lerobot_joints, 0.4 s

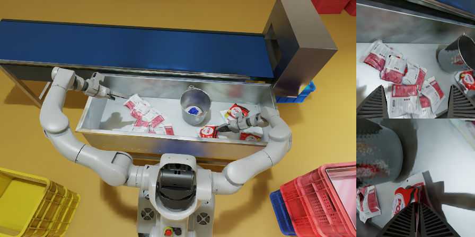R joints 47 -61 -132 -65 123 -60 33, 491 -260 66, 10 68 -73, -12 -72 -69, 7. L joints -100 67 155 -72 -91 64 -53, 525 400 321, 32 -52 -79, -22 -85 47, 119. Camera -193 -10 1285, 53 3 -85, 8 -100 1
{"right_j1.pos": 47.4, "right_j2.pos": -61.0, "right_j3.pos": -132.4, "right_j4.pos": -64.9, "right_j5.pos": 122.9, "right_j6.pos": -59.7, "right_j7.pos": 32.8, "right_grip.pos": 6, "left_j1.pos": -99.9, "left_j2.pos": 67.4, "left_j3.pos": 155.4, "left_j4.pos": -71.8, "left_j5.pos": -90.7, "left_j6.pos": 64.3, "left_j7.pos": -52.9, "left_grip.pos": 99}

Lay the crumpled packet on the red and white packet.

{"right_j1.pos": 47.4, "right_j2.pos": -61.0, "right_j3.pos": -132.6, "right_j4.pos": -65.0, "right_j5.pos": 122.6, "right_j6.pos": -59.3, "right_j7.pos": 32.3, "right_grip.pos": 2, "left_j1.pos": -99.9, "left_j2.pos": 67.4, "left_j3.pos": 155.4, "left_j4.pos": -71.8, "left_j5.pos": -90.7, "left_j6.pos": 64.3, "left_j7.pos": -52.9, "left_grip.pos": 100}
